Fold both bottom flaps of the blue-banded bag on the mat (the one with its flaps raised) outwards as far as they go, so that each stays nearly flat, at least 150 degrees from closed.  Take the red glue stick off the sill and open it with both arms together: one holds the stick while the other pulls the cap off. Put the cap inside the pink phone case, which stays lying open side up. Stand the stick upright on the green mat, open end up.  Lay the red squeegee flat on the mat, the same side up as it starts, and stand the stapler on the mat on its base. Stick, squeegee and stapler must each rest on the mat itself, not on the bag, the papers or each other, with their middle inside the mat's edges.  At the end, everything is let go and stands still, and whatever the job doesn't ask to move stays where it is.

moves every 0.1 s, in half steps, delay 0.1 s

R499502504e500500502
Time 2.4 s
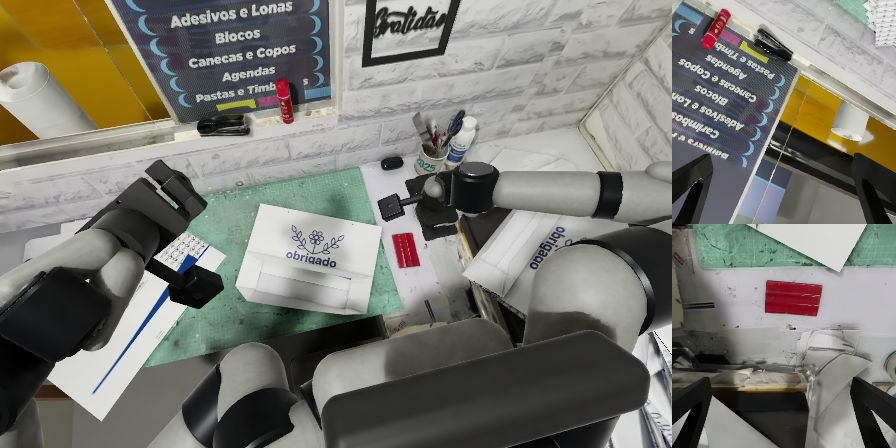C564 R547674338500600503478497597089e613588298 L445597308484564575422539450089e428624212

R492512508502492500500e495504505
R485522521508484502500e491508510
R475532529512476503500e486512517
R471542536514472503500e480514522
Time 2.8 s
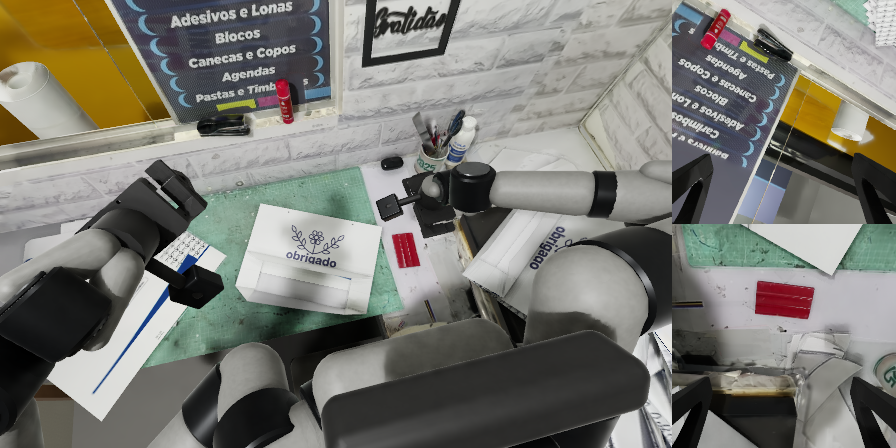C564 R546678343499600507469493595089e612589300 L445597308484564575422539450089e428624212

R464548539514464503500e476516525
R461554536516456504500e473516529
R460560530516450504500e468516530
R462566520512446501500e464516533
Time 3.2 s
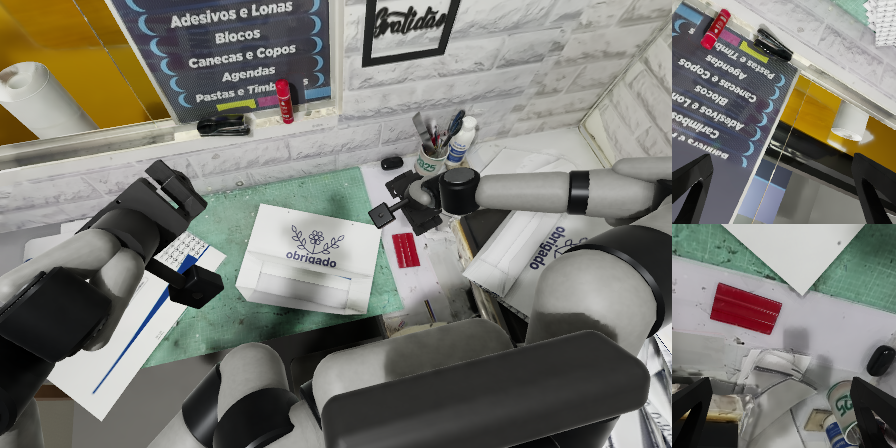C564 R541688350494599515448484584089e607592304 L445597308484564575422539450089e428624212

R464568512511442498500e457516533
R469570501509438498500e455514533
R480570489505436495500e453512532
R494566482502438492500e452508530
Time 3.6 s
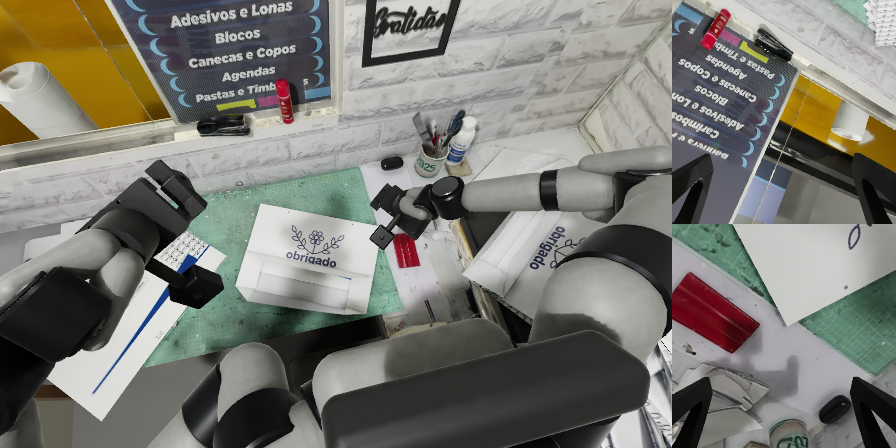C564 R536703351489598517418481554089e600595310 L445597308484564575422539450089e428624212

R505560481498438491500e452506528
R517554479494440488500e453506524
R531546481491446486500e456504521
R538536480491452486500e461502518
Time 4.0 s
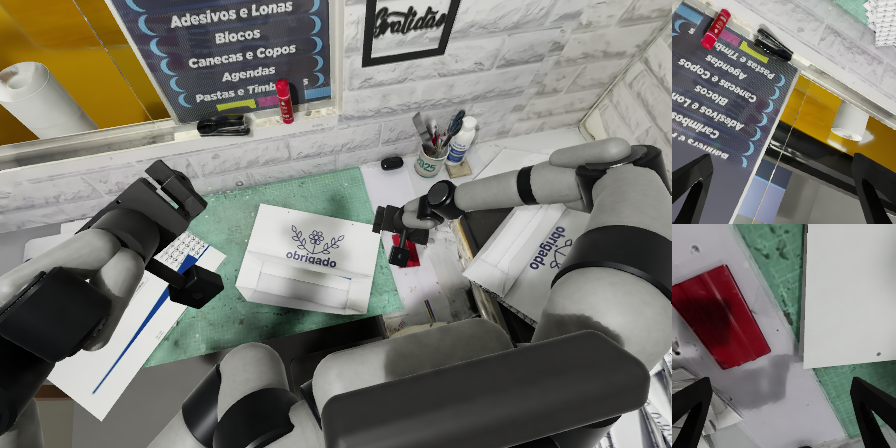C564 R540715347490599510402489517089e591596315 L445597308484564575422539450089e428624212

R538526486491458486500e464500514
R535516490493466488500e471498512
R526510496494476490500e477498509
R517504498496486493500e486500505
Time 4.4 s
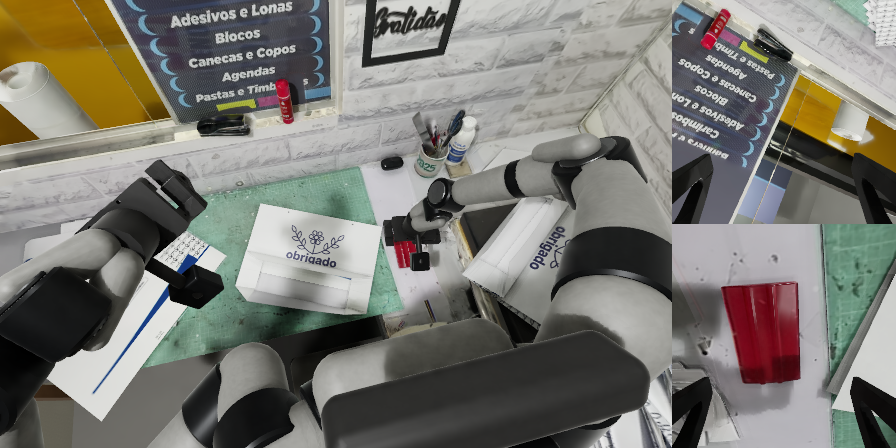C564 R548720345498600502400498491089e585597318 L445597308484564575422539450089e428624212

R505502497499492498500e493500503
hold
hold
hold
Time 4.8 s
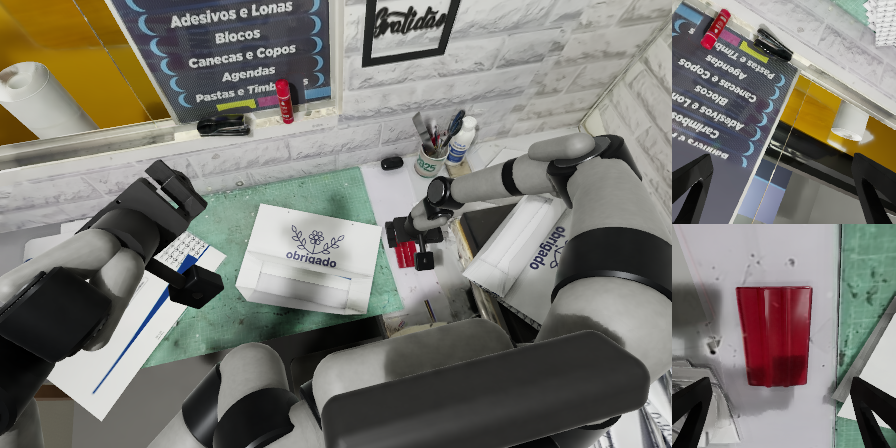C564 R550721345500600501401500487089e584597318 L445597308484564575422539450089e428624212

hold
L498500501e500500500
L493498504501498496500e500502502
L486494507502496492500e499504506
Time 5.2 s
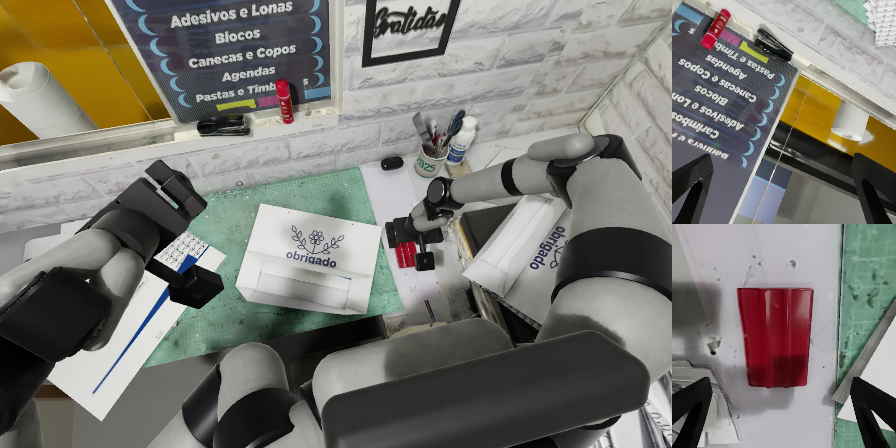C564 R550721345500600501401500487089e584596318 L445597309484564575423539450089e428624212

L474490512505494489500e496504507
L463486516508490485500e496506509
L458486521506488483500e495508511
L453486524507488479500e494508517
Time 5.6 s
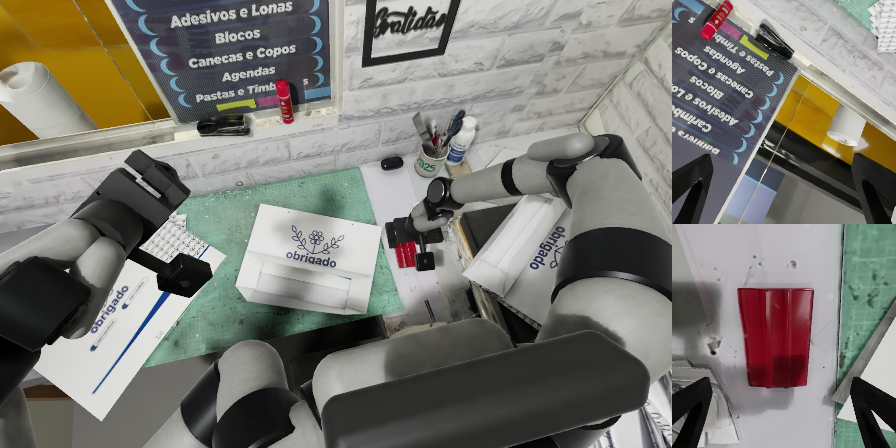C564 R550721345500600501401500486089e584596318 L439596312487564576429548448089e427625214

L447484526509486478500e493512519
L440486527510484476500e493514519
L437488530510484474500e493512523
L434492536509484469500e492512525
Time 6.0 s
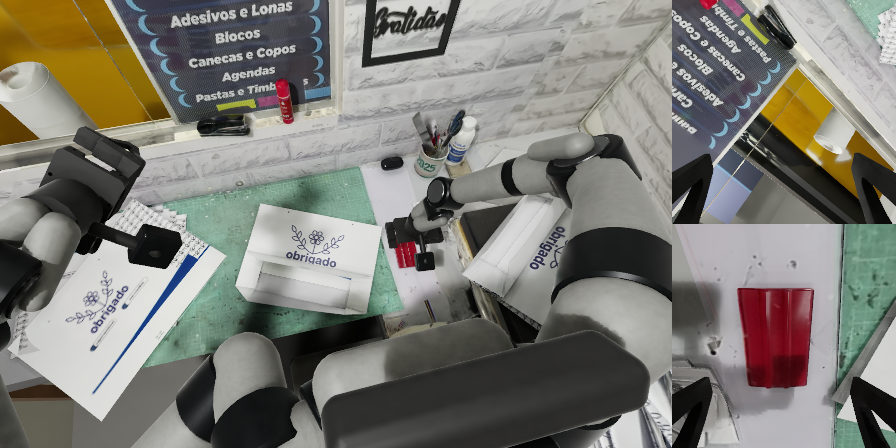C564 R550721345500600501401500486089e584596318 L430595317490562577442560444089e425626218

L431496539507482469500e491512529
L430500543507482469500e490512533
L434506546508482467500e492512535
L435514550506482466500e491512537
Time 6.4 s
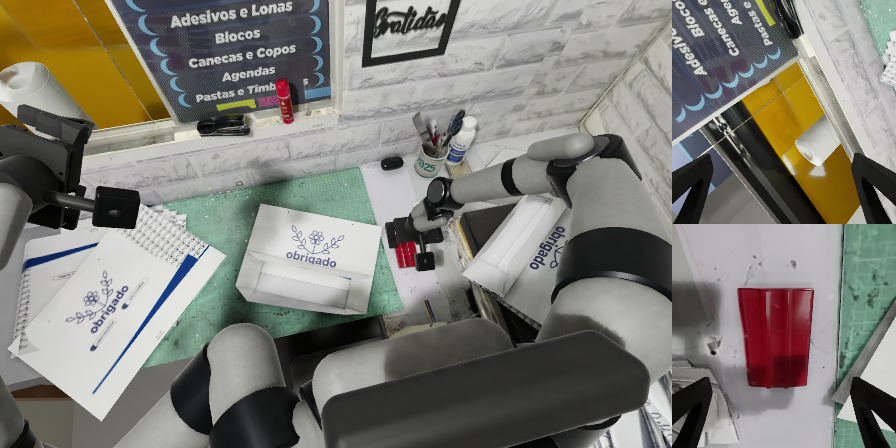C564 R550721345500600501401500486089e584596318 L416596326495562579465573441089e423629224

L440520556505482468500e492512541
L445526559503484468500e492510543
L454532563501484467500e493506546
L461538569499484469500e493504548
